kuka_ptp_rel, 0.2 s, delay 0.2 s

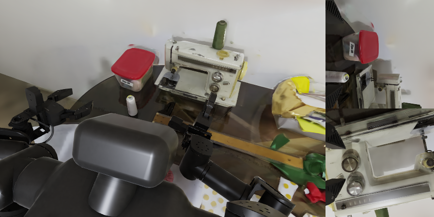R joints -32 -32 68 -114 25 72 -23, 589 -130 136, 100 -8 0, -2 -20 98, 59. L joints 31 13 53 -154 36 50 -33, 377 348 218, 93 -24 -26, -26 -97 -2, 108. Camera -70 -112 822, 61 19 -77, 30 -95 0

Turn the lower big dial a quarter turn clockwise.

R: PTP_REL {A1 -2.19, A2 1.16, A3 -0.88, A4 4.77, A5 -1.25, A6 -3.34, A7 0.62}
R: GRIP(58.3)
